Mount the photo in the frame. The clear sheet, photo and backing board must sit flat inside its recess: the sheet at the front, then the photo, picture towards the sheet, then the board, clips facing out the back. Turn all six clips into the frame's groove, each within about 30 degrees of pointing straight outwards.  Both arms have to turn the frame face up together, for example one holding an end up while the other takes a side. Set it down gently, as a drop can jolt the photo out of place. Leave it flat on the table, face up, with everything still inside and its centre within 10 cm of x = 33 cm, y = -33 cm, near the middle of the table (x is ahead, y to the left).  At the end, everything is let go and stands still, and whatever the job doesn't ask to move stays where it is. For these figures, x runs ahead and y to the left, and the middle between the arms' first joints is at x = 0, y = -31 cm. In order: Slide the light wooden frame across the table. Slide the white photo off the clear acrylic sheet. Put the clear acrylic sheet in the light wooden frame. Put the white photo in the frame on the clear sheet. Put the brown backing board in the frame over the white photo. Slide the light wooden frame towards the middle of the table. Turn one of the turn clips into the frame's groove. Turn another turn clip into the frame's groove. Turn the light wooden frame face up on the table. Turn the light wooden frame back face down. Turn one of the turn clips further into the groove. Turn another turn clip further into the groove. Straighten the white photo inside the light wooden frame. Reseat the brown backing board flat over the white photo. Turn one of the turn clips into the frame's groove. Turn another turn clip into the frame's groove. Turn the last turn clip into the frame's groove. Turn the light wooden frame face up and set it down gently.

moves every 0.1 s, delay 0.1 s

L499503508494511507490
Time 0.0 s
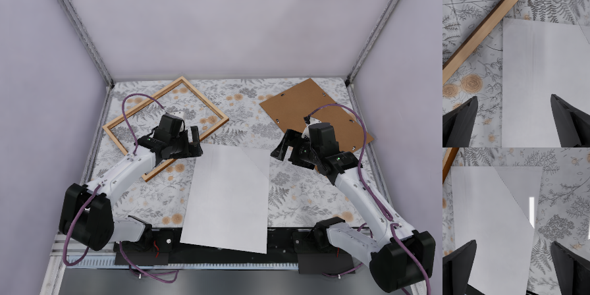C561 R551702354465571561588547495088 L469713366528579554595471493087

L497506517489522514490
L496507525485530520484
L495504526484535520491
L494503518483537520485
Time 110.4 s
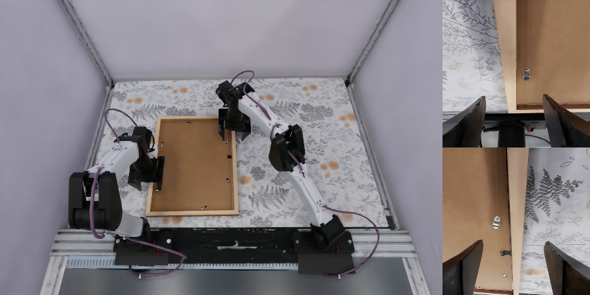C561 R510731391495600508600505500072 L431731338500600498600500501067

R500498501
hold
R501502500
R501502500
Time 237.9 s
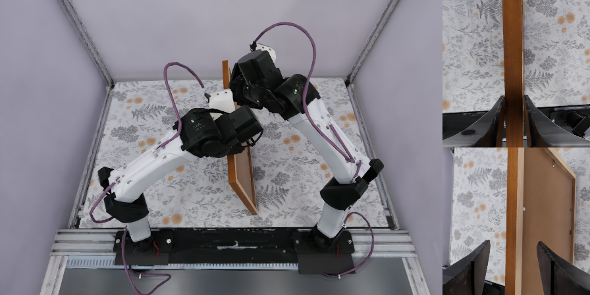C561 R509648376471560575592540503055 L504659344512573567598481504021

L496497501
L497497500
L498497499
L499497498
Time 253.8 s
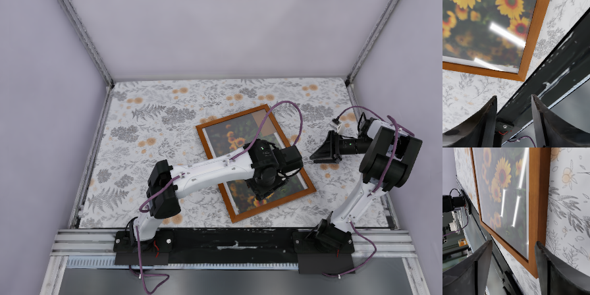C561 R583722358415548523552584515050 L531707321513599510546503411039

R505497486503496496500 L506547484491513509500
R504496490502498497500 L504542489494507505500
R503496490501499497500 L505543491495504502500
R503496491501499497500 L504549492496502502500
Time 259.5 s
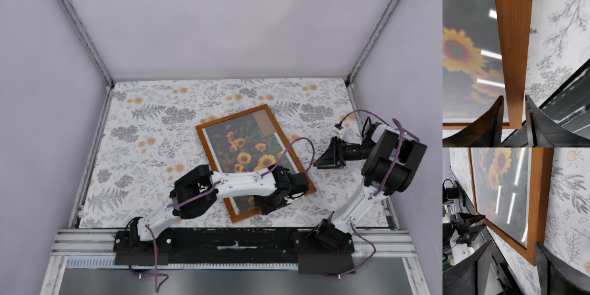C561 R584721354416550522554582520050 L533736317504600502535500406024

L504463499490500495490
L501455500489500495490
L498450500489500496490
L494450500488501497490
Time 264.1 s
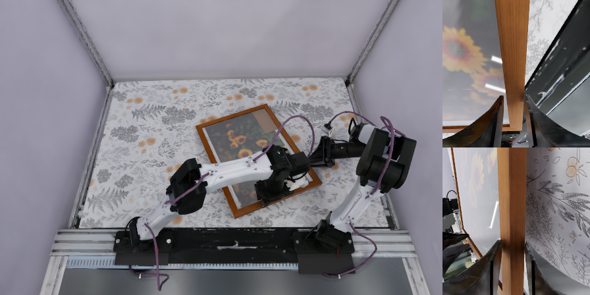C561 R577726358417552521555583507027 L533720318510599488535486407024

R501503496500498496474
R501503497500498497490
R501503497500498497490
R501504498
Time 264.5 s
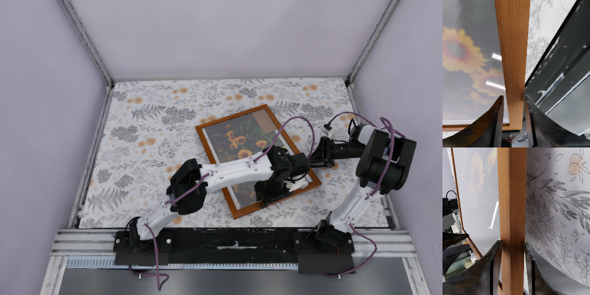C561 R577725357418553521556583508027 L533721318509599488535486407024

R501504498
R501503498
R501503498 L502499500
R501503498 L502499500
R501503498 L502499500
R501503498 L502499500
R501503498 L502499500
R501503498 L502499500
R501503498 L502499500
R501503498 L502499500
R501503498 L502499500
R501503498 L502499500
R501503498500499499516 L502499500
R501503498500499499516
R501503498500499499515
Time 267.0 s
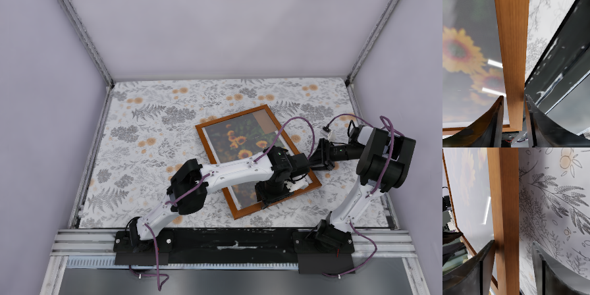C561 R577729356417553518555583507043 L533721317510599487535485408023

R493494502498502507500
R493494502498502507500
R493494502498502507460
R493494502498502507460
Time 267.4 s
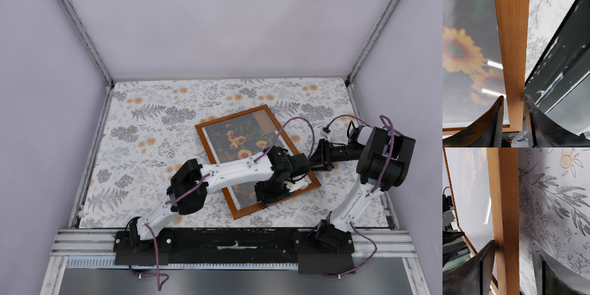C561 R576728356416551519553584506031 L533721317510599487535485407023

R495497502498501505470
R497498502499501504473
R497497502499501503473
R498496502499501502473
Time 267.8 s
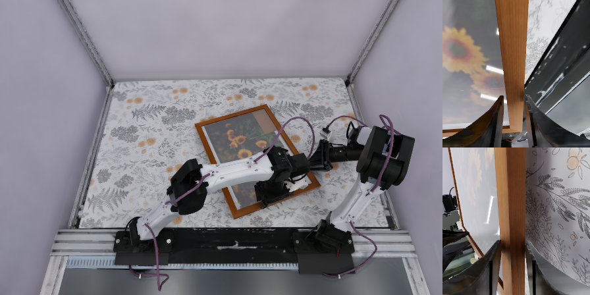C561 R576728356415549518551586506028 L533721318509599488535485407023

R498496501
R498496501
R498496501
R498496501
R498496501
R498496501
R498497501
R498497500
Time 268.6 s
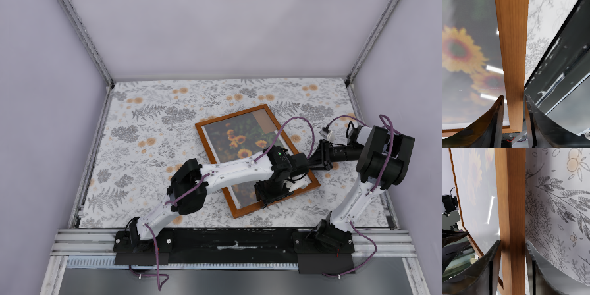C561 R576728356415549519551586506028 L533721318510599488535485407023

R498497500
R498497500
R498497499
R499498499
R499498499
R499498499
R499498499
R499498499
R499498499
R499498499
R499499499
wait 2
R499497499502499500490 L501506498502499498490
R499495499504499500490 L501511496505498496490
R499494499506499500490 L500517496508498495490
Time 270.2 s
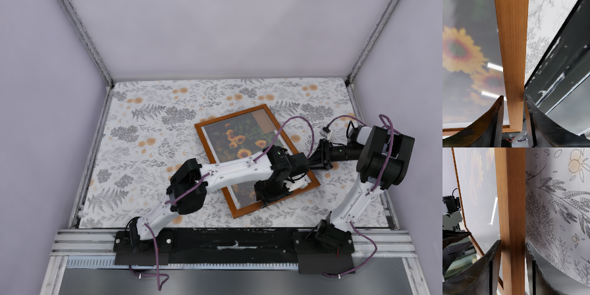C561 R576727356414548519550586505028 L533721318511599488535485407023

R499493499508498500490 L501521497510497495490
R500493499511498499490 L502523497511496495490
R500494498513498499490 L503526498512497495490
R501494497514498499490 L504529499512497495490
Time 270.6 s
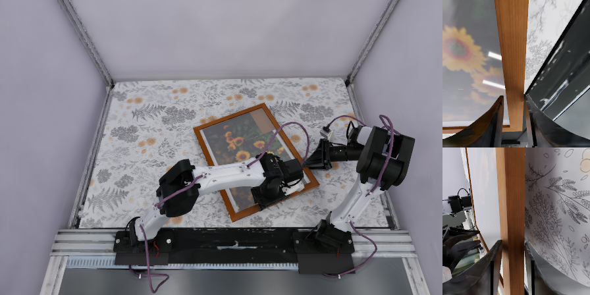C561 R574725356413545520547588507026 L531724316517598496535490407023

R501493498514498499490 L505530500512497495490
R502495499513499499490 L506525503510498497490
R503496500510499498490 L506519504508498498490
R503498500508499498490 L506514505505498499490
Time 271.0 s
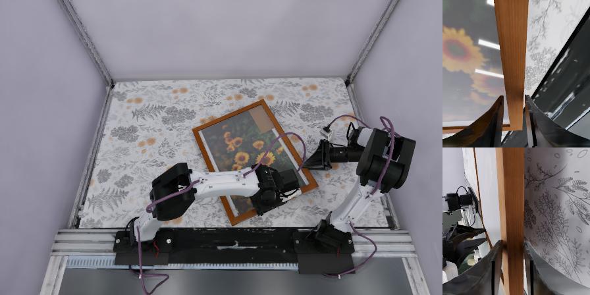C561 R574724355413543522547588513025 L531729315521598503536495407023

R503499501507499498490 L505512505504498499490
R503500501507499498490 L505511504504499499514
R503500501506499498490 L505511504504499500513
R503500500506499498490 L505510504503499500513
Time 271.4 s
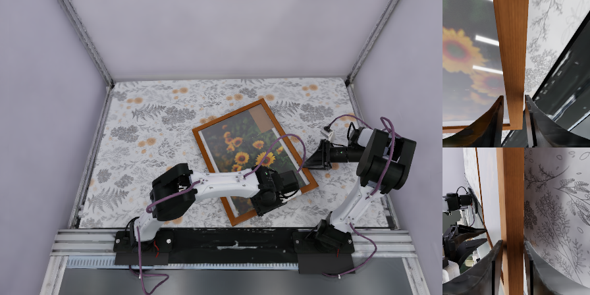C561 R573723355412542523545588514024 L535729316526596506536496407034

R505501502506499497490 L493510500501499505500
R507503505506499495490 L481513496498499510500
R507503505506499496490 L480513496498499510500
R506504505505499496490 L480512496497499510500
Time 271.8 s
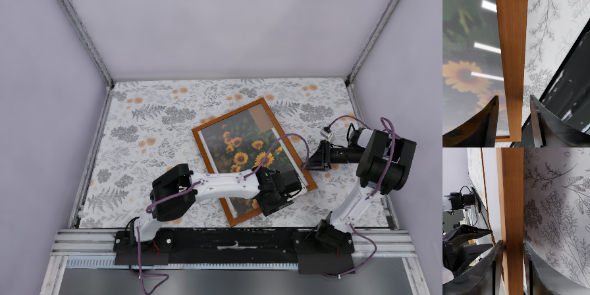C561 R573723354412541523545588514024 L538729317531595509536497407036

R506504504505499496490 L476498495497499510500
R505504504505499496490 L472483494498499510500
R505504504504499496490 L470469493498499509500
R505504504504499496490 L476467494498500506500
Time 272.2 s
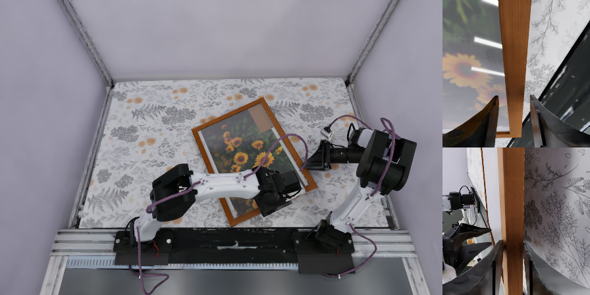C561 R573722354412541523545588516024 L533729316524597508537498407036

R504506504503499496490 L477455500500497501500
R504506503503499497490 L475447506502494497500
R504506503502499497490 L469443510503491496500
R504505503502499497490 L473455508502492497500
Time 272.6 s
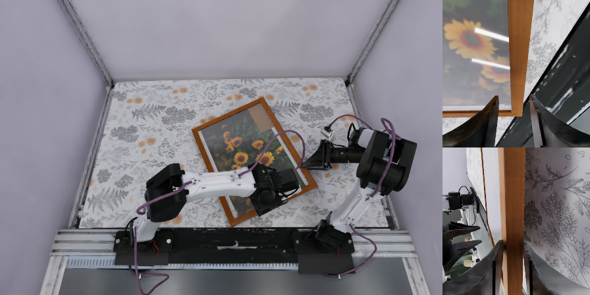C561 R573722354412541523545588516024 L529716317527596510541499409036

R504505503502499497490 L466464512502490499500
R503505502502499497490 L460473515501488500500
R503504502 L454473517502486501500
R503504501 L462474514502488500500
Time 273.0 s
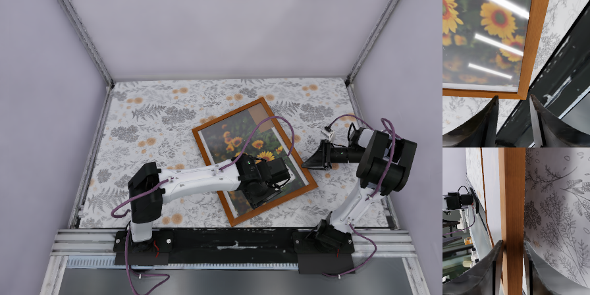C561 R573722354412541524545587517024 L521709322528595516551499414036

R503504501 L464469514503488498505
R503504501 L463470513502488498505
R502504501 L456471516502486499500
R502503501 L462476514502488499500
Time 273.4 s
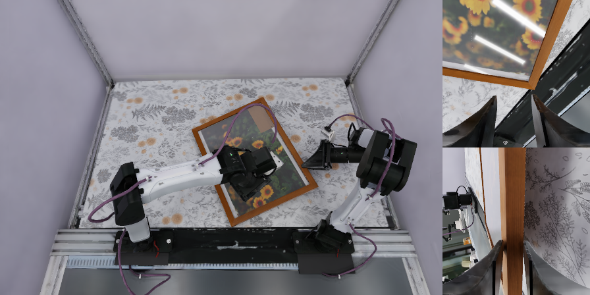C561 R573723355412542524547587517024 L515702326530593521559499419040

R501502501 L462474513503488499500
L462474512502487499500
L458472515502485498500
R497489499500501501490 L454466520504481496500
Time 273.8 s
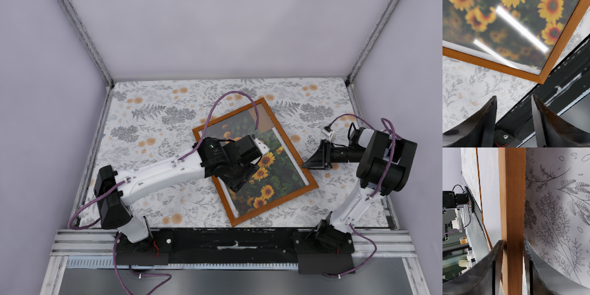C561 R574723355413544523548586518024 L507694331532591528568499427040

R494478498 L453462521505479494500
R490468496501503502490 L456462520506477493505
R487459495501503502490 L461464519506476493505
R484454494501504504490 L467466518506476492505
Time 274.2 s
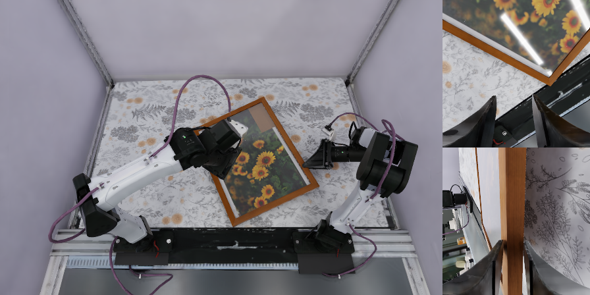C561 R574720355415546525551583521024 L496684338532586541582496443044

R479454491498504506490 L472465519507476491500
R475454489496504508490 L475463519508475489500
R471453487495504509490 L477461519509475488500
R468452485494505511490 L479461518509474488500
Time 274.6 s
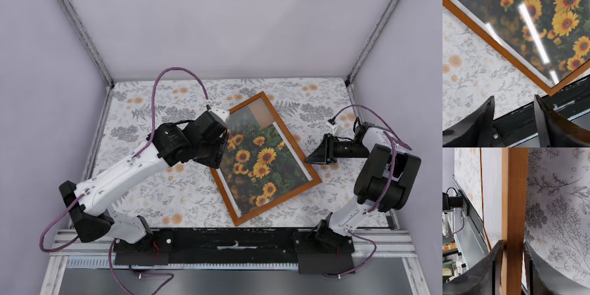C561 R573710355418549530556578526024 L491676344529580553592491462046

R466453484493505512490 L480462519509474488500
R465454483492505512490 L480463519509473488500
R465456481491504513490 L479465518509473488500
R470467482489504514490 L479465518509473487506
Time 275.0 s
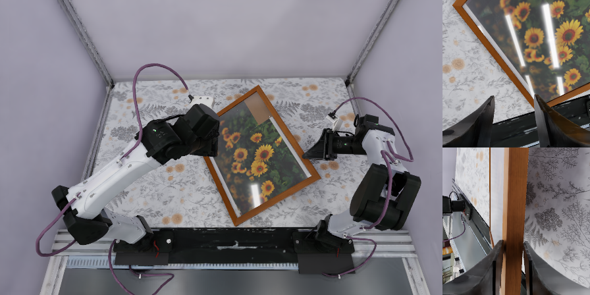C561 R568699354421550535560575529023 L488668350524572565597482483046

R476477484488503514490 L479464517510473487506
R480485486487502514490 L479464517510473487505
R482489487487501514490 L479463517511473487500
R482489487488501514490 L479466516510474488500
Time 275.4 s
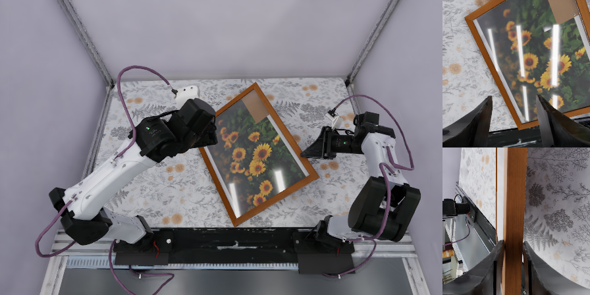C561 R566696353421549536560575527022 L486660355517564575595470503051

R482489487488501514490 L480471515508476490500
R483489488489501513490 L482477513506479492500
R485490489491501512490 L485485510504485496500
R488491491494500511490 L485489508503487498500
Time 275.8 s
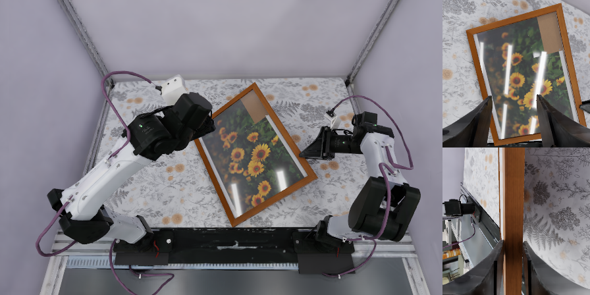C561 R564696352419549533557579522021 L483653358509557582589459518051

R491492493496500509490 L485490507503488499500
R495492497499501506490 L485487507503488498500
R497494499500501504490 L486487506503489498500
R499496500 L485488506503489498500
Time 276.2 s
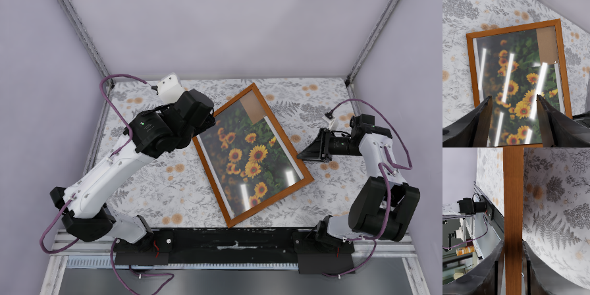C561 R562694350416544532551584519020 L483650360505554584586455524051

R501498502 L485489506503489499500
R501500502 L486491504502491500500
R501500502 L487493503501494501500
R501500502 L488496501501496502500
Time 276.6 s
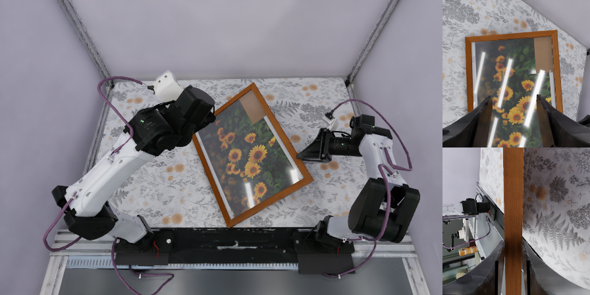C561 R562694350416543532550584518020 L482648362501553585583452529051

R501500502 L488496500501497503500
R501500502 L488496500501497503500
R501500502 L489496500501497503500
R501500502 L490496500500497502500
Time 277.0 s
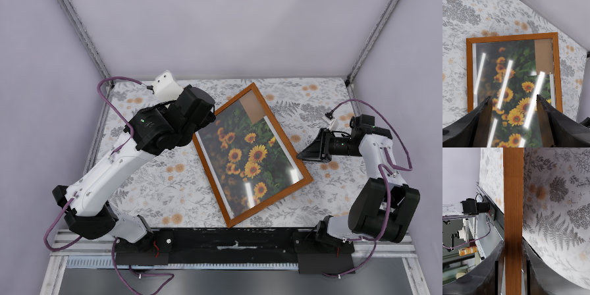C561 R562694350416543532550584519020 L480648362499552585583453530051

L492496500
L495498500
hold
L501503499
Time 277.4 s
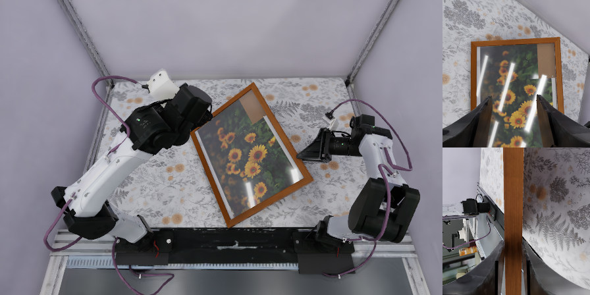C561 R562694350416543532550585519020 L478647362497552585583453531051

L502502500
L502502500
L502501500
L502501500
L502501500
L502501500
hold
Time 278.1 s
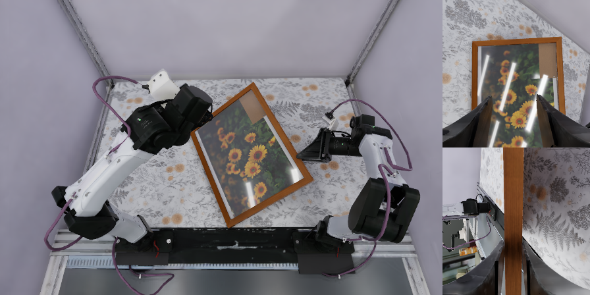C561 R562694350416543532550585519020 L479647362497552585583454532051

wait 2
R492489497502499495490
R483478494504499490490
R484478494504500490490
R480472493505500486490
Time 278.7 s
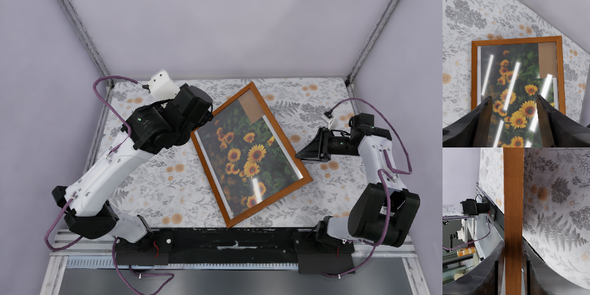C561 R557689347417546532554581522020 L479647362497552585583454532051

R480470496505501485490
R485476501504502487490
R482474499504503485490
R481474499505504484490
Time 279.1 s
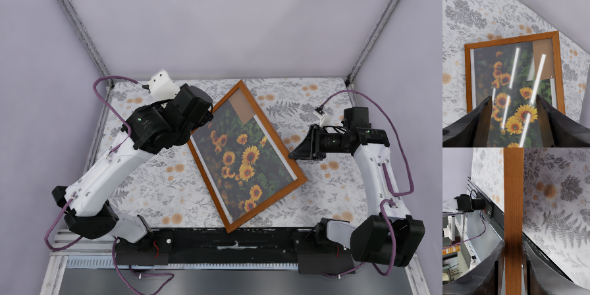C561 R551683345421552532560576526020 L479647362497552585583454532051

R485479502504504486490
R483477501505505485490
R482477501506507484490
R486480503506507485490
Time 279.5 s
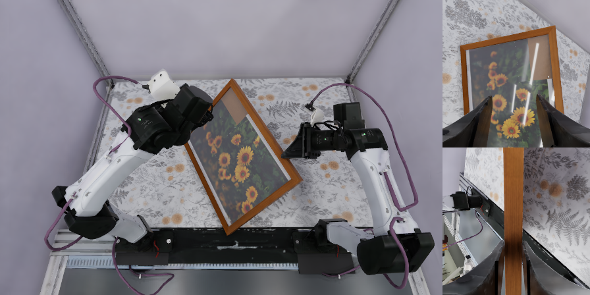C561 R542675342427560531568566531020 L479647362497552585583454532051

R483479502507508483490
R482479502507510483490
R476475502509510480490 L501497508499500501500
R473476503510511480490 L501494516498500503500
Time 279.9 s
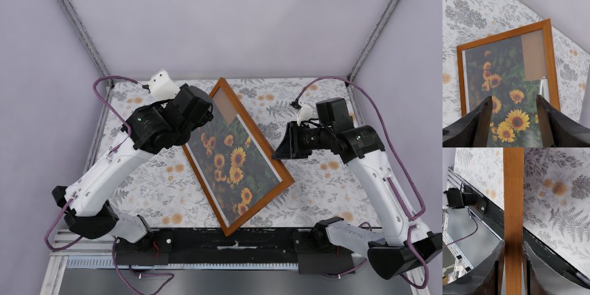C561 R533668337434568532575555537020 L479647363496552585582453532051

R472478505510512480490 L505494523498500503500
R472480507511513480490 L505497524496501505500
R484486513510514484490 L503502514496503505500
R483488514511514484490 L507506509497504504500
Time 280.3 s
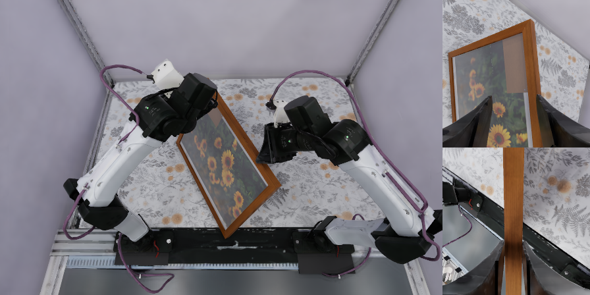C561 R522663332443575534581543540020 L481646370493553585582455535051

R483489514512514484490 L509510506497504503500
R486490515513513485490 L508508505498503502500
R486492516514513485490 L508508505498503502500
R490494517514514486490 L506505504
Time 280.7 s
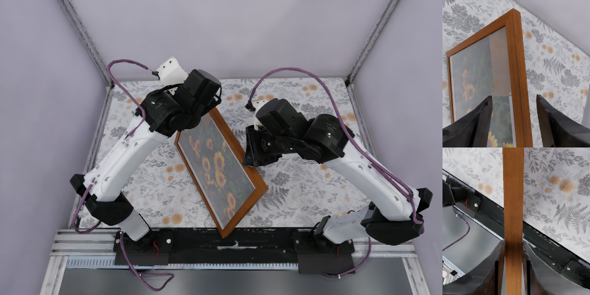C561 R514660329450579535584535541020 L483648371493555584583457535051

R490492517514513486490 L503502502
R493493519514513487490 L502501501
R497495521514513489490 L502501501
R500495521514512490490 L502501501
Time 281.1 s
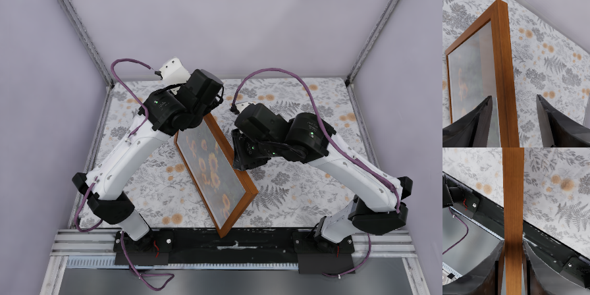C561 R508659327456582537587528541020 L483648372494555584584458534051

R501495522515512490490
R502495522515512490490
R502495523515512490490
R502495523515511490490
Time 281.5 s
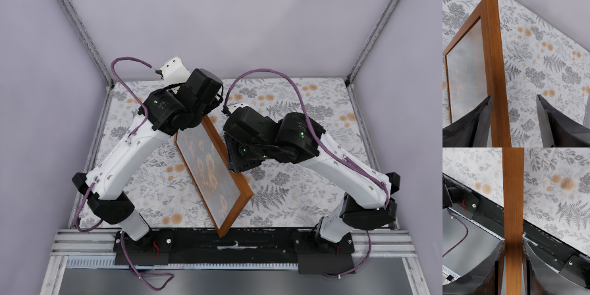C561 R504658325459583539588524541020 L484648372495555583585458533051

R503496524515511491490
R506497525515511492490
R509497525515511493490
R509497526515511493490
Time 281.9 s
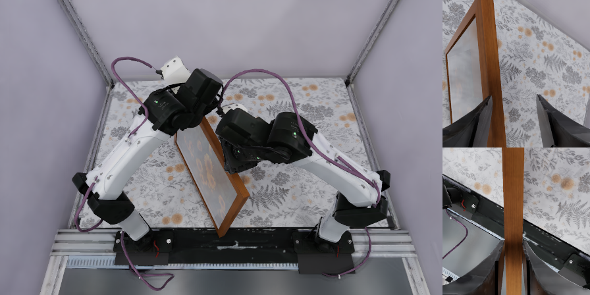C561 R503657325461583539588522541020 L484649372495555583585458533051

R509497526515511493490
R509497526515510493490
R510497526514510493490
R511497526514510494490
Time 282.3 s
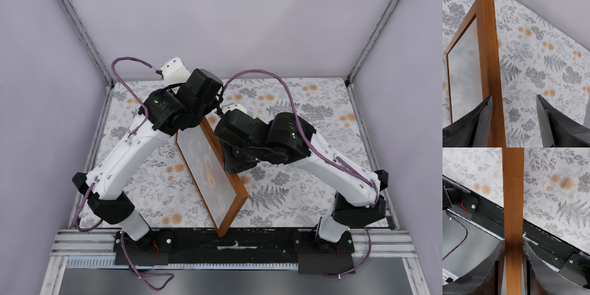C561 R503657325462583540589521540020 L484649372495555583585458533051

R511498526514509494490
R511498524513508494490
R511498522512507495490
R510498520511507495490
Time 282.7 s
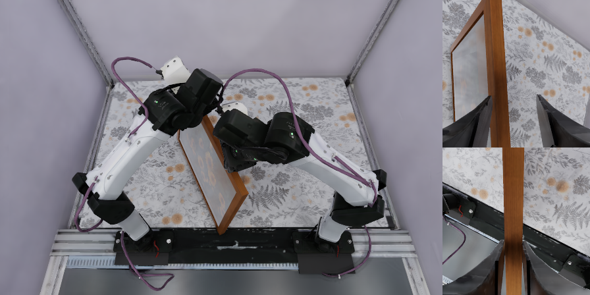C561 R504657327465582545591518538020 L484649372495555583585458533051

R508498517510506496490
R507499514508505496490
R506499511506503497490
R504500507504502498490
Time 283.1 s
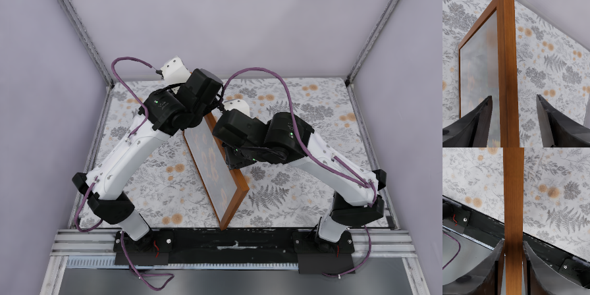C561 R505657330469580551593514535020 L484649372495555583585458533051

R502500504
R501501502
hold
hold
